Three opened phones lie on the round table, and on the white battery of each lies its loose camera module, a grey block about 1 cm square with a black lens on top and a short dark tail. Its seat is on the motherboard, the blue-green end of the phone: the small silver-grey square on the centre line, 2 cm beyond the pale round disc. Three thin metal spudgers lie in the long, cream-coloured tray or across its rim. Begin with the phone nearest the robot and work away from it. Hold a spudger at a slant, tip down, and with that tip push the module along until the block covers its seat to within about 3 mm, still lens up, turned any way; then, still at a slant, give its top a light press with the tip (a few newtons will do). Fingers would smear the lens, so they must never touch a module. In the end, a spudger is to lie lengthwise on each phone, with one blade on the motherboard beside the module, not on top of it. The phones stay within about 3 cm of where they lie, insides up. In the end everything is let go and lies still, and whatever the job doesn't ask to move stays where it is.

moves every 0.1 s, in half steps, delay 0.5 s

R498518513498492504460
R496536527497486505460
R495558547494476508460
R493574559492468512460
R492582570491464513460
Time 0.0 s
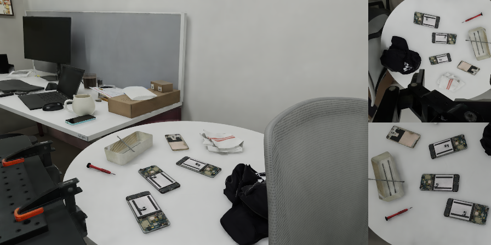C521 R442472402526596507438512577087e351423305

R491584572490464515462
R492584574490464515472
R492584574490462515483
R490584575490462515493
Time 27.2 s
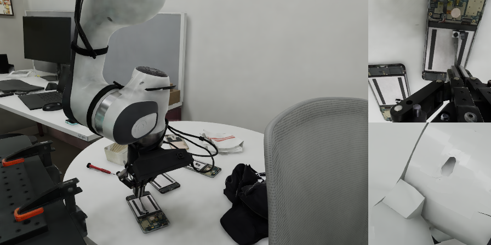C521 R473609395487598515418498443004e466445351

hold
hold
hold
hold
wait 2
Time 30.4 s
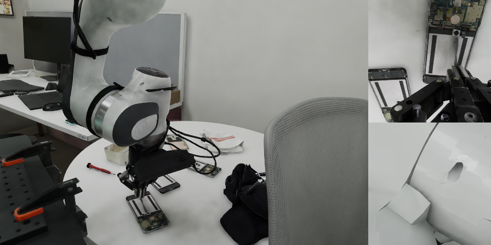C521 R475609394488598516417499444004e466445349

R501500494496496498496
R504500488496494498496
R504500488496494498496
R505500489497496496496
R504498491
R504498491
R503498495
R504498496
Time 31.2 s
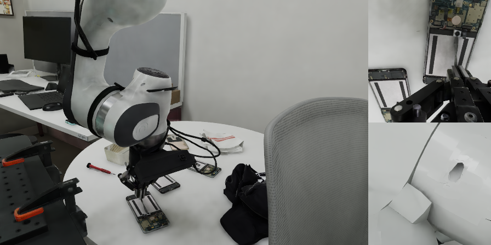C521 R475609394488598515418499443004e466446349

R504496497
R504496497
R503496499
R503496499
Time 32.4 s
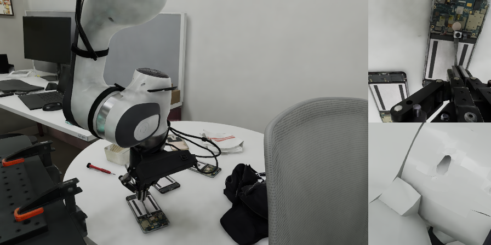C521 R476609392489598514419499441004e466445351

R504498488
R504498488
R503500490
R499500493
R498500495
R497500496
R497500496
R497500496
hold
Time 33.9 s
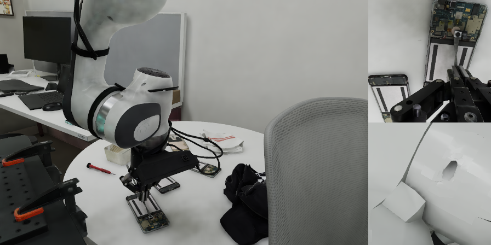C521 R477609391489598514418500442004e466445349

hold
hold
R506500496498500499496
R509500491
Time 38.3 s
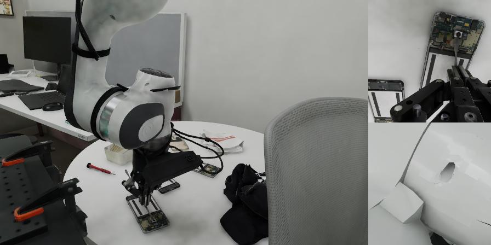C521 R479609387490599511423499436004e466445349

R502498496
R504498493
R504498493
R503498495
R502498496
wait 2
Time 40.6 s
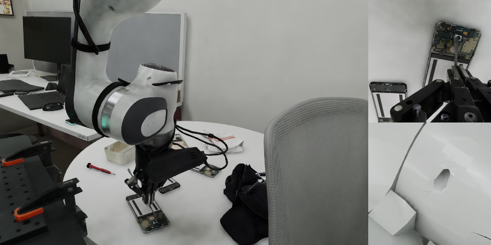C521 R481607385492599510423500436004e465442348

R489506508e504506497
R491504509e504506497
R491504509
R496504509504504502496
R496506509
R496504507
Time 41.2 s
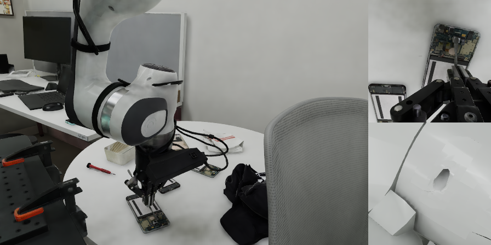C521 R481607384492599509424500435004e465442348

R499504506
R502502505
R503500504
R504500504
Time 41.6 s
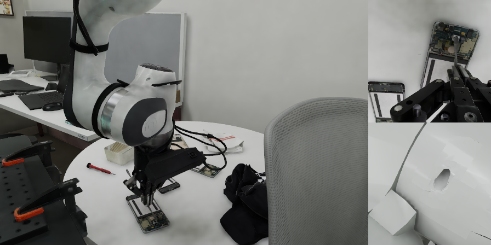C521 R480607384492599509424500435004e465442348

R504500502
hold
hold
hold
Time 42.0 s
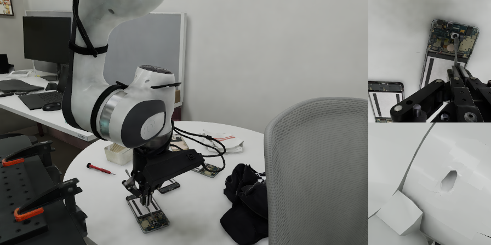C521 R480607385491599511423500436004e465443347

hold
R499504497
R499506497
R499506497
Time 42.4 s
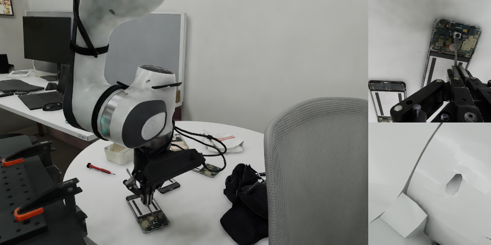C521 R480607386491599511423501436004e466443346

R499504497
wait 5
R499506497
R498510499497500501496
R497508501
R498506504
R499504502
R497504501
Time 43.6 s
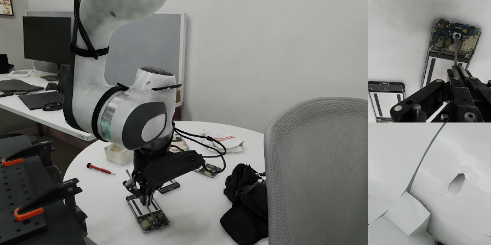C521 R480608385491599511423500436004e466444347

R498504499
R498504499
R498504499
R498504499
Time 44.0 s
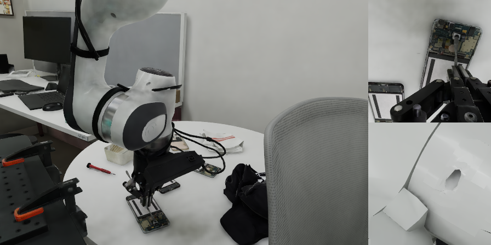C521 R480609385491599510423500436004e466444347

R498504499
R498504499
R498504499
R498504499
R498492499
R496480498
R496470498
R496462498
R502456501496502500496
R508454502490502497496
R514456503478506491496
R517460506466508488496
R522470509457510483496
R526478515453512481496
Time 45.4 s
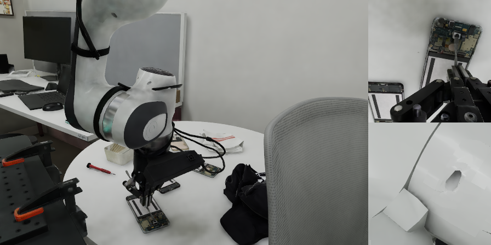C521 R480609386490599509423499436004e466444348

R531486513452514481496
R534494508453516481496
R530496503461514485496
R522502500466514488496
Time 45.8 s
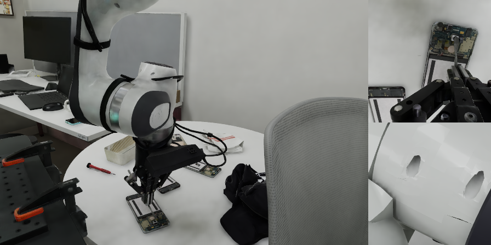C521 R481607385493600499422494438004e463441354

R515512496475512492496
R512518495482510496496
R507516495490508497496
R504516496496506500496
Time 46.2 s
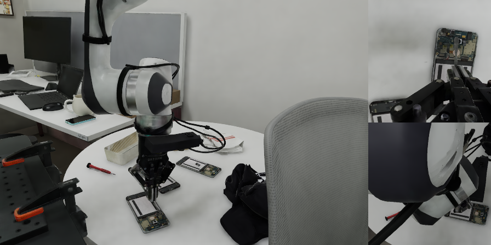C521 R484606388501597474418486445004e456440372

R503512495
R500506496
R499504497
R498504499
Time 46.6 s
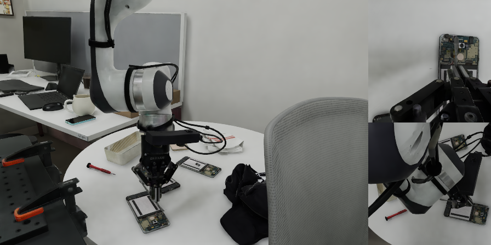C521 R486608388504592462415483451004e453442380

R498504499
R498504499
hold
R499500502
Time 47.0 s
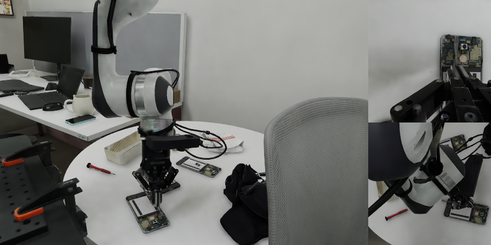C521 R486611387504592460414482452004e454445381

hold
R501496503
R501494503
R501494503
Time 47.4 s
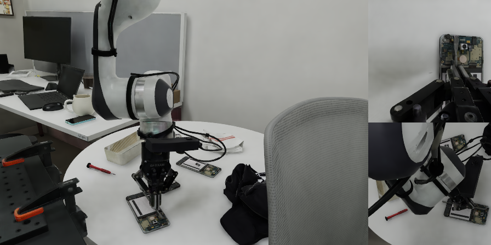C521 R486612387503591459414482452004e455447381

R501494503
R501494503
R498494504
R499494502
R497494501
R498494499
R498494499
R496496498
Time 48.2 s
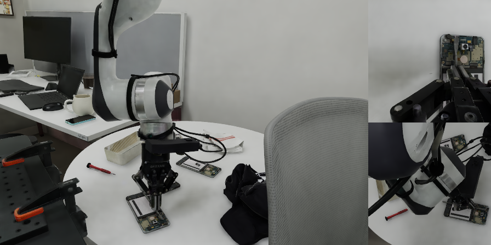C521 R486613387503591459414482453004e455447382

R495496497
R495498497
R495498497
R496498498
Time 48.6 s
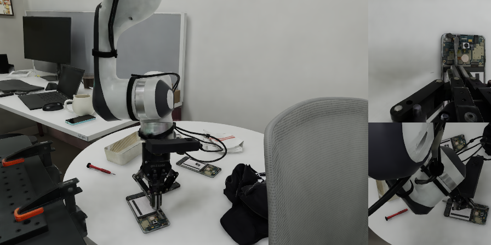C521 R486613387503592460413483453004e455447382

hold
hold
hold
hold
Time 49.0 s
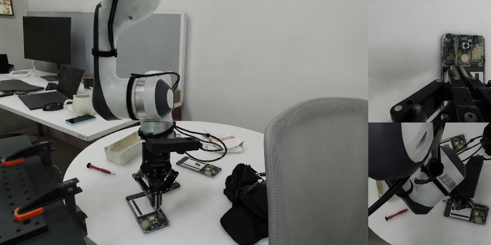C521 R486612387503592460413483453004e455447382

hold
R500500500500498500514
R500500500500500500511
R500500500500500500510
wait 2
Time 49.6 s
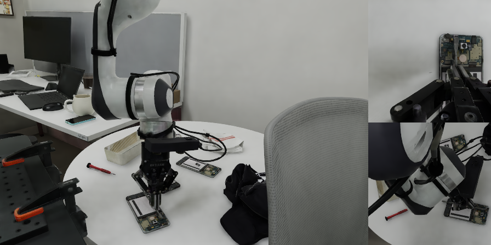C521 R486612387503592460413482453004e455446381

hold
hold
hold
hold
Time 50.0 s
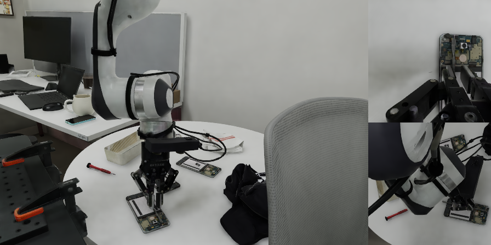C521 R486612387503592460414482453015e454446381

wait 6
R500484500
R500468500
R497438505504510500500
R493414510507518499500
R479398539512528499500
R465390563514536498500
R453412577513536500500
R448440582512534499500
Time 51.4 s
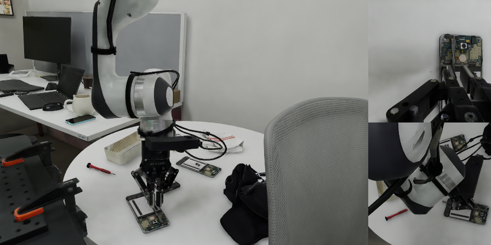C521 R486611388503592461413483453015e454444381

R449466580508534497500
R463486553504526497500
R466496555504528497500
R467500562504530496500
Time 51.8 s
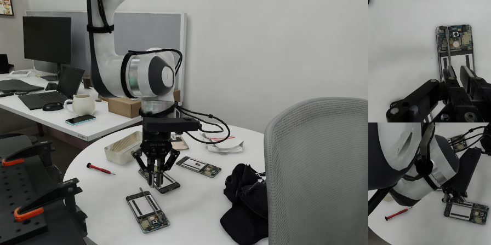C521 R484598395500595468408487464015e450435377

R463500580507532495500
R473500567506524496500
R476502575507526495500
R477504582508528493500
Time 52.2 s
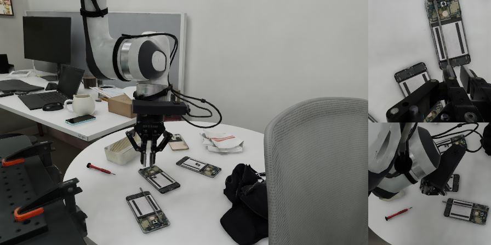C521 R478592407496597475404490476015e446430376

R474504594509532491500
R480508577505526494500
R478510581507528495500
R477512587508530493500
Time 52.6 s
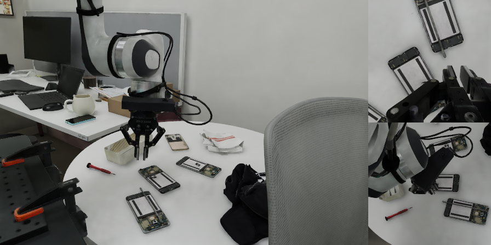C521 R472592416495597478401492487015e444430378

R473516596509534491500
R479518579505526494500
R475520582505526494500
R478520585506530492500
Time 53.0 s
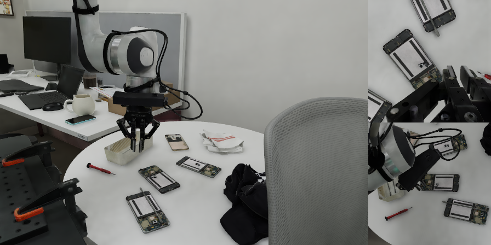C521 R467591426496598483400495498015e441430381

R477520596509534491500
R484520577506526492500
R482526578506528492500
R482530581504530491500
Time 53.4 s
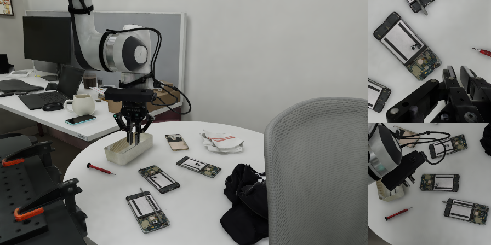C521 R463590436497599487401499510015e438431385

R482532585505530489500
R484532577504526491500
R487540567504524493500
R493544555504522493500
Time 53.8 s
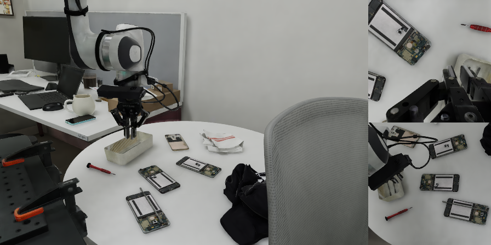C521 R458590447499600492402501522015e435432390

R499546547503520495500
R501544538501518494500
R504540533500514496500
R504538529500512496500
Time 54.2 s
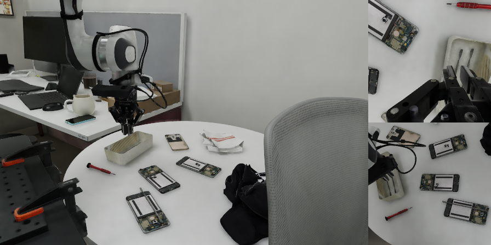C521 R454591457503600494406504533015e431435395

R505538525502512496500
R505538522502512496500
R505536518502512496500
R505534518500510496500
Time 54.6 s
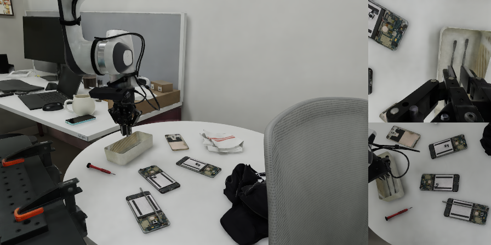C521 R452594462505600495408506540015e428438399

R505532516500510496500
R505530516499508497500
R504528515501506498500
R505524513501506498500
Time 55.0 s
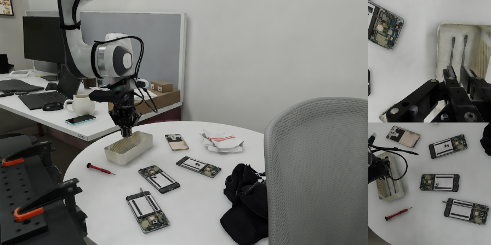C521 R452597463506600496410507543015e427440402

R505522512501506498500
R505522512499506497500
R505520512
R504520511
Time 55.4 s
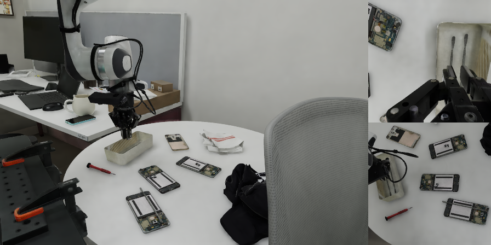C521 R452598464507600496411508545015e427441403

R503516508
R503508504
hold
R503496499
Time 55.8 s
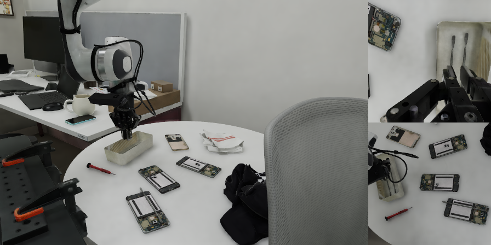C521 R452599464507600496411508546015e427442403

R502494496
R500494496
R500496496
R500496496
